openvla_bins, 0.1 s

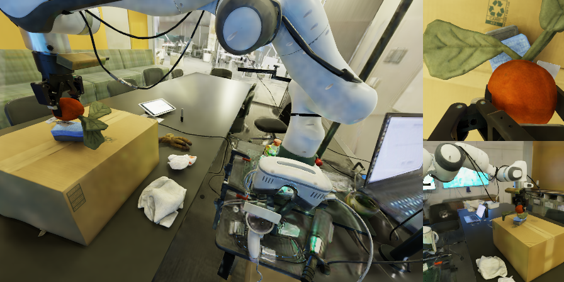R -458 -98 522, -16 84 51, -7 51 -86, 65. Camera 625, 15 -84 -52

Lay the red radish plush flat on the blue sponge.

128 128 128 128 128 128 74
